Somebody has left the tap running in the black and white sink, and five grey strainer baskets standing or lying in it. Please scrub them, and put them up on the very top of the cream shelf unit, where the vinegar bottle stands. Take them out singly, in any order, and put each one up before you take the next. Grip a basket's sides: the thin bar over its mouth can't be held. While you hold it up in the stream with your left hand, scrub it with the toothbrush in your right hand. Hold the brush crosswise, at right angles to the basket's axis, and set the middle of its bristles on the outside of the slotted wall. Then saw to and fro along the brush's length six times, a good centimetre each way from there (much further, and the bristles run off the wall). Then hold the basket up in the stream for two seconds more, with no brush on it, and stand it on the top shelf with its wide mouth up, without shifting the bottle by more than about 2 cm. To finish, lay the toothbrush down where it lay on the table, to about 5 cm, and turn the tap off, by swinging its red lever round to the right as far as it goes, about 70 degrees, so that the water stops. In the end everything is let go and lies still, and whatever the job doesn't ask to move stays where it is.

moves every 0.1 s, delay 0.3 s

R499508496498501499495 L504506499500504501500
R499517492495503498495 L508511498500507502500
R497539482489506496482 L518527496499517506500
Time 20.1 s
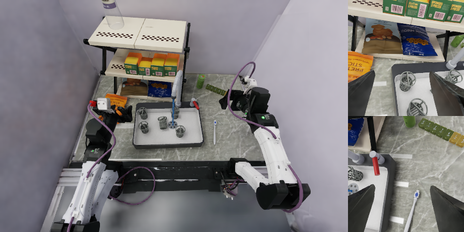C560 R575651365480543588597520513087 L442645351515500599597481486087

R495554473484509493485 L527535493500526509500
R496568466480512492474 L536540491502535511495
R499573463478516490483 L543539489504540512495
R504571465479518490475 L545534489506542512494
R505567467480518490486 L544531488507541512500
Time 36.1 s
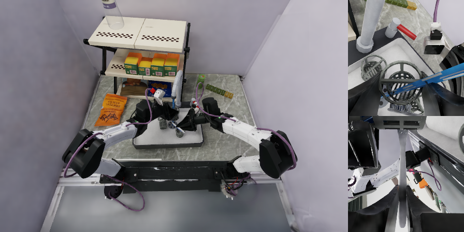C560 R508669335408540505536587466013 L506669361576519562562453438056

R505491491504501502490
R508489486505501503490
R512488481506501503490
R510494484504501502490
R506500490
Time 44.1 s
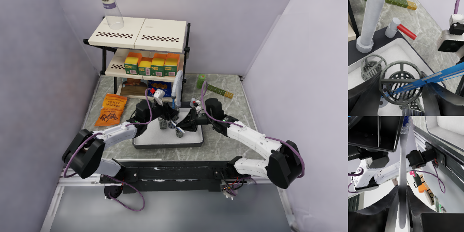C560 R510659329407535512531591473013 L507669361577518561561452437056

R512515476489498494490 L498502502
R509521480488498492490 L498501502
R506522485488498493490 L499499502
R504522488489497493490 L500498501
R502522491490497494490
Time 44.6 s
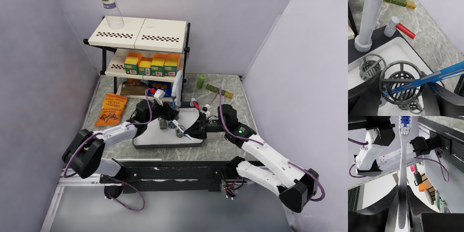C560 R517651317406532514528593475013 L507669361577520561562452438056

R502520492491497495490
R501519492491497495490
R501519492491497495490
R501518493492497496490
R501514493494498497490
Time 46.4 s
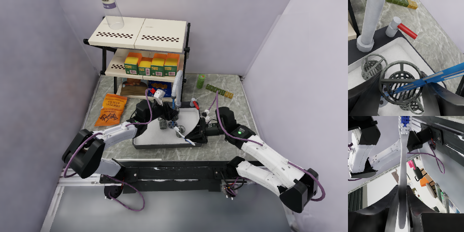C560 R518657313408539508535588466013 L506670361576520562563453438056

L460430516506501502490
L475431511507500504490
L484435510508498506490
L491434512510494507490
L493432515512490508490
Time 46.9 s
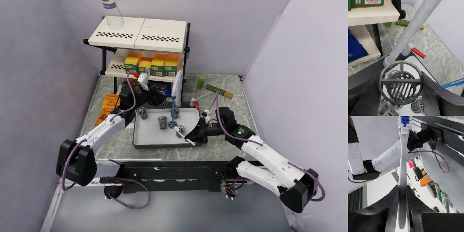C560 R518656313408539508535588467013 L489647373571513569567457439056

L496430520514487508490
L499434523514485509490
L501439526513484509490
L499441528513482510490
L499440529514482509490
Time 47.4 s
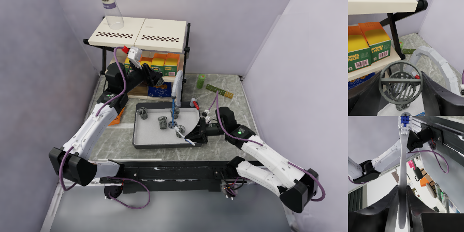C560 R518656313408539508535588467013 L486612379565499576573474437056

L499439529514482509490
L503456534510485508490
L508474538506488507490
L511499539500492506490
L515515538496495505490
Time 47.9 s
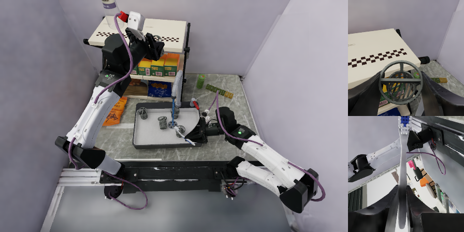C560 R518656314408539508534588467013 L488581388551482584585493448056

L513520528495497504490
L511515518496499503490
L507509507497500502490
L505502501
L504502500
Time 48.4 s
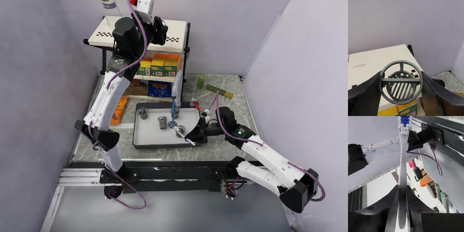C560 R518656314408539508534588467013 L491576402544480588589499455056

L505505501
L505507502
L506509502
L505508502
L504506502
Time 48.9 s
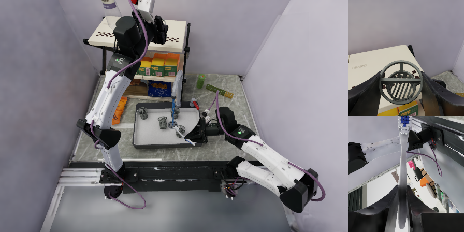C560 R518656314408539508534588467013 L491576402544480588590500456056

L501503501
hold
hold
L499498499
L499498499
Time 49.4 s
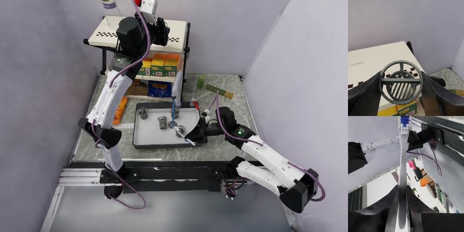C560 R518656314408539508534588467013 L493578403544483588589500455056

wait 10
L503501505
L506504511
L511510522
L517517533
L518520534
L516519530
L509514517
L504505506
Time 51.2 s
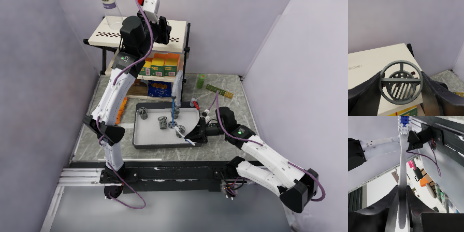C560 R518656314408539508534588467013 L494579406544482588589500455056

L501502501
L501505500
L500502497
L499502496
L499502496
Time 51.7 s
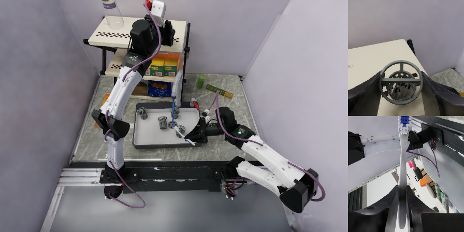C560 R518656314408539508534588467013 L498587415544484588589500455056

L500502497
L500502497499500501514
L500502497499500501505
L500502497
L500502497499500501495
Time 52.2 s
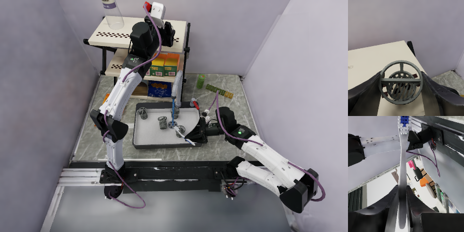C560 R518656314408539508534588467013 L498587415544482588589500455057

L500502497
L500501497
L499499496
L499497497500500500509
L498497497500500500509
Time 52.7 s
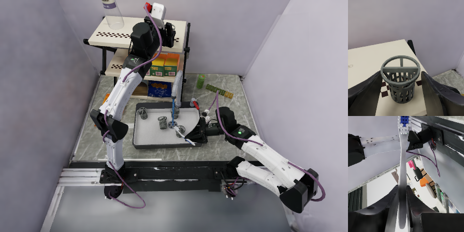C560 R518656314408539508534588467013 L498588415544483588590500455061

L499498499500500499507
hold
hold
hold
hold
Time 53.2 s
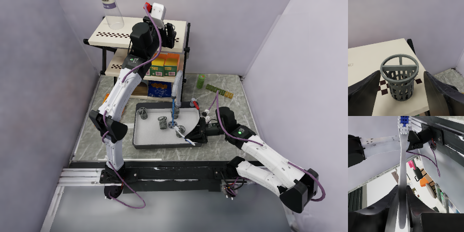C560 R518656314408539508534588467013 L498588414544483588589500455069

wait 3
L499499497
L497499494
L492498483
L487494473
L481492461
L477488453505500498500
L474506450504499498506
L473524451502499499506
L474547460500499500507
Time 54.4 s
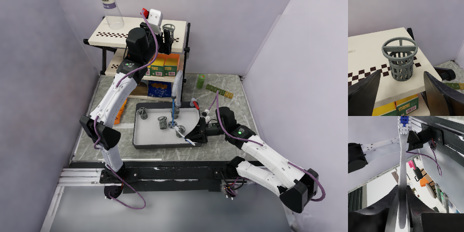C560 R518656314408539508534588467013 L495592408544489589590500455069

L476560470498498501500
L476568481498498501500
L476570487497498501500
L472569491498497501500
L474567491499498500500
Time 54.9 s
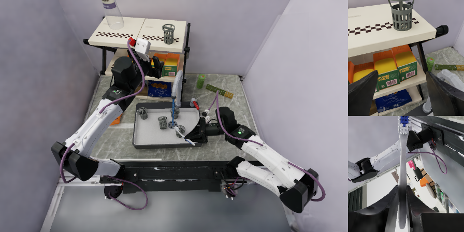C560 R518656314408539508534588467013 L483608384544493589590500456077

L476565490499500500500
L478565490499501500500
L478565490499501500500
L479566489500501500500
L480562490500501500500
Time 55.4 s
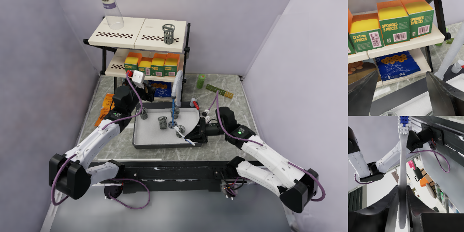C560 R518656314408539508534588467013 L472641377539505592592500461077

L481556491501501500500
L485542495502502500500
L489537497502502500500
L494524499503503501500
L497515500504503501500
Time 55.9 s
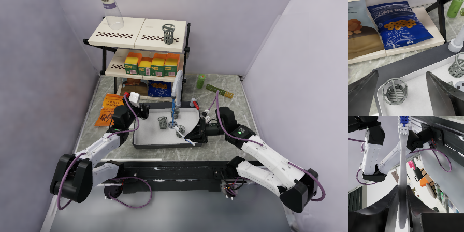C560 R518656314408539508534588467013 L461671371536514592593498464077

L499504502504503501500
L499500504504502501500
L500501503503502501500
L500503503
L499505502
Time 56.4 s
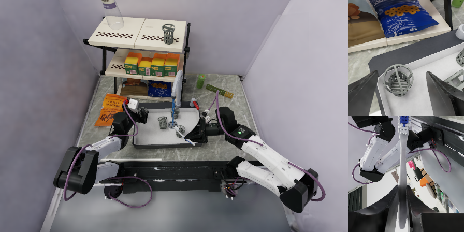C560 R518656314408539508534588467013 L459680369537514592593498463077

L499506502
L499506501
L500503500
L501501500
hold
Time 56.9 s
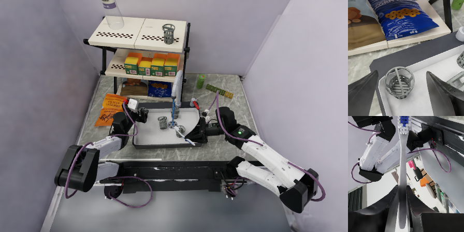C560 R518656314408539508534588467013 L458679370537512592593499463077

hold
hold
hold
L500505503
L500509506
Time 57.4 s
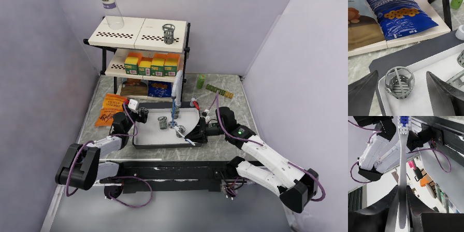C560 R518656314408539508534588467013 L459680370538512592592500461077

L501516512
L501518516
L501517516
L501511514504500499500
L501502511506500498500
L502498508507500498500
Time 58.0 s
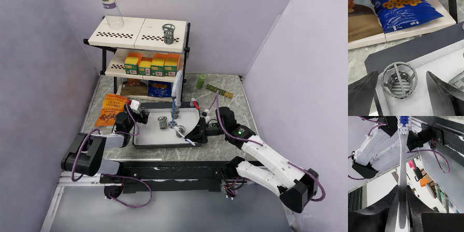C560 R518656314408539508534588467013 L459689372538517591592499462077

L501495506506500499500
L501496504505500499500
L501495502504500499493
L501496502503500499493
L501497501502500499495
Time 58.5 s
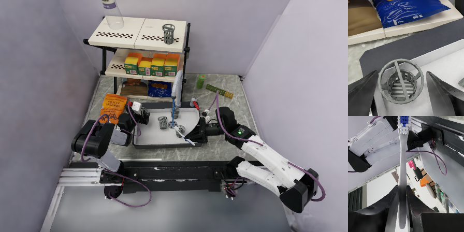C560 R518656314408539508534588467013 L459694375538516591592499462077

L501497501
L501498500
L501499500
L501499500500500500460
L501500500499500500460
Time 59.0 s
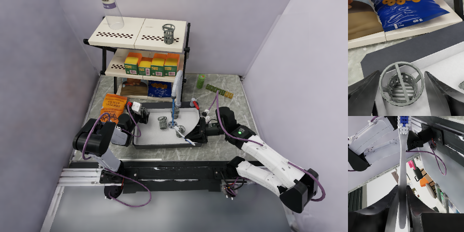C560 R518656314408539508534588467013 L459693376538513592592500462071

L500500500499500500460
L500500500499500500460
L500500500499500500460
L501500500499500500460
hold
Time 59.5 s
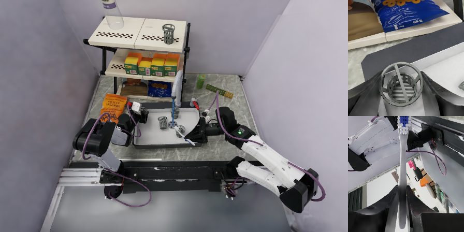C560 R518656314408539508534588467013 L459693376538512592592500462056

hold
hold
hold
hold
hold
hold
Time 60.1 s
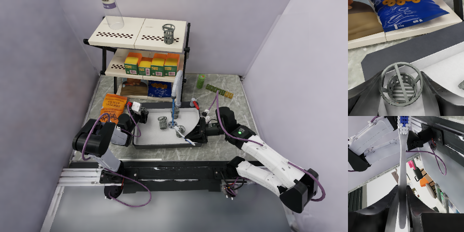C560 R518656314408539508534588467013 L459693375538513592592500462056

L499497501
L499493501
L500480501
L502466501
L514453499500503497490
L524449496498505495490
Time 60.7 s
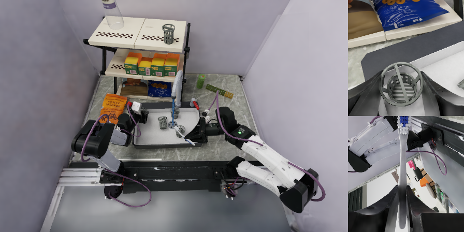C560 R518656314408539508534588467013 L459693375538514591592499462056

L544457488492509492490
L557467482487512491490
L567478478482515488490
L570486477480517486490
L569499479480517484490
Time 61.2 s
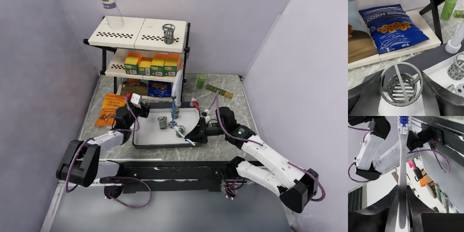C560 R518656314408539508534588467013 L468671374545508589589496455056

L568508480480518483490
R497505507501500499490 L560515484482517484490
R493510515502499498490 L553512486486516485490
R485518530504498497490 L539499491493512487490
R478525542506497497490 L531487495499509488490
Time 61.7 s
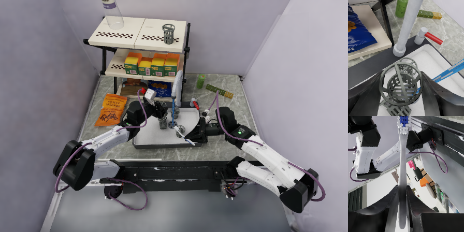C560 R518656314408539508534588467013 L494667365565517574575471440056

R477524544506498499490 L521481499503506490490
R479518540507499501490 L515480501504504492490
R483506531508499504490 L512484502504503493490
R485500527509499505490 L510486502504503494490
R489499521507500504490 L510487502505503495490
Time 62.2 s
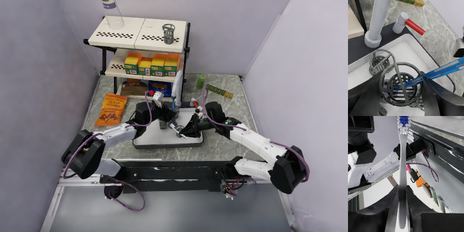C560 R512667324411546505542584466013 L504673361574521564566457438056

R493500515505500503490 L510488502505503496490
R496498509503500502490 L508489502504502496490
R498497507503500502490 L506490501504502497490
R499497505 L503492501503501498490
R500498504 L501496501
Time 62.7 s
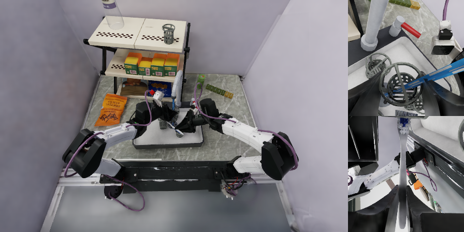C560 R507669331410544506540587470013 L505671362576518563563455437056

R500499504
R500499504 L499502500
R500499504 L499503500
R500499502 L499504500
L499503500
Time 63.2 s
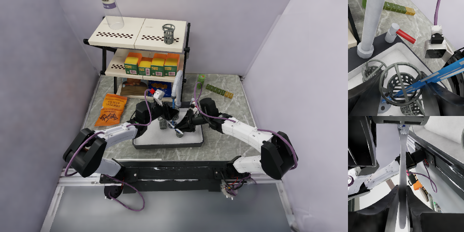C560 R507669332410543507539587472013 L507668362577514562561456434056

L499503500
L499502500
L499502500
L499502500
L499502500
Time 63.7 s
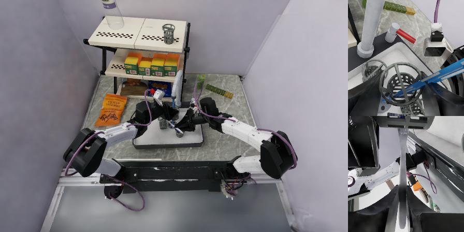C560 R507669333410542507539588473013 L507668362577514562561456435056

L499502500
L499502500
L499502499
L499502500
L499502500
L499502500
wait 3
R502500501
R504500503500501499490
R507500505500502499490
R509500506501503498490
R508501504500503498490
R507501502
R505500500
